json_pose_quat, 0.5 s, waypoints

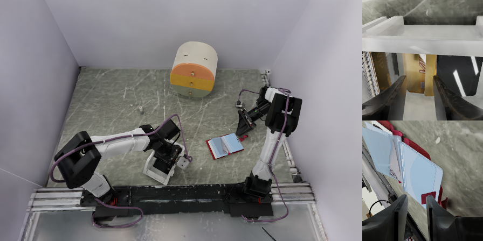R 289 -303 37, -27 74 -61, 21 -58 -79, 23. L 168 45 52, -5 -41 -91, -84 51 -18, 27. Camera -175 35 938, 51 -5 -86, -3 -100 4
{"right": {"position": [0.289, -0.303, 0.037], "rotation": [0.434, -0.885, -0.154, 0.076], "gripper": 0.023}, "left": {"position": [0.168, 0.045, 0.052], "rotation": [0.123, 0.466, -0.859, 0.169], "gripper": 0.027}}

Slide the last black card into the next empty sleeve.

{"right": {"rotation": [0.431, -0.886, -0.153, 0.075], "gripper": 0.024}, "left": {"position": [0.130, 0.067, 0.044], "rotation": [0.127, 0.480, -0.856, 0.144], "gripper": 0.051}}
